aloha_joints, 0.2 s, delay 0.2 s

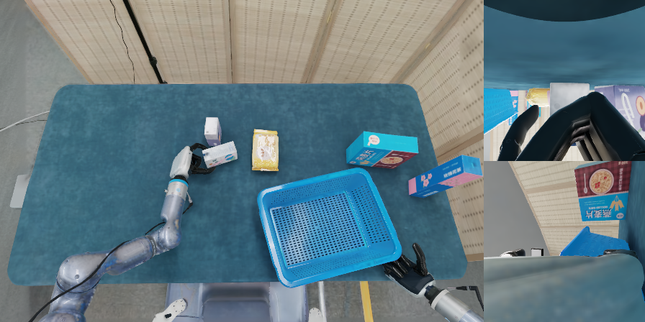R joints 8 -80 -10 -34 53 -77 30, 291 -450 91, 90 21 38, 34 19 -92, 99, tips -12 72 137, -19 157 139, -24 80 87, -36 83 68, -53 81 63. L joints -56 -115 -23 -50 31 49 -10, 552 95 33, 33 -85 -40, 93 37 0, 60, tips 4 85 128, 19 135 143, 23 76 89, 35 81 71, 51 82 61. Camera 220 -12 840, 38 0 -93, 2 -100 1
[-0.978, -2.004, -0.403, -0.873, 0.541, 0.856, -0.179, 0.57, 0.004, 0.085, 0.128, 0.019, 0.135, 0.143, 0.023, 0.076, 0.089, 0.035, 0.081, 0.071, 0.051, 0.082, 0.061, 0.139, -1.402, -0.174, -0.591, 0.930, -1.341, 0.531, 0.93, -0.012, 0.072, 0.137, -0.019, 0.157, 0.139, -0.024, 0.080, 0.087, -0.036, 0.083, 0.068, -0.053, 0.081, 0.063]

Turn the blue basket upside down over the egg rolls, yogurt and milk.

[-0.871, -1.738, -0.427, -1.258, 0.428, 0.857, -0.123, 0.67, 0.004, 0.084, 0.128, 0.019, 0.136, 0.143, 0.023, 0.076, 0.089, 0.035, 0.081, 0.071, 0.051, 0.082, 0.061, 0.158, -1.314, -0.181, -0.823, 0.920, -1.272, 0.449, 0.99, -0.012, 0.073, 0.136, -0.019, 0.157, 0.139, -0.024, 0.080, 0.087, -0.036, 0.083, 0.068, -0.053, 0.081, 0.063]
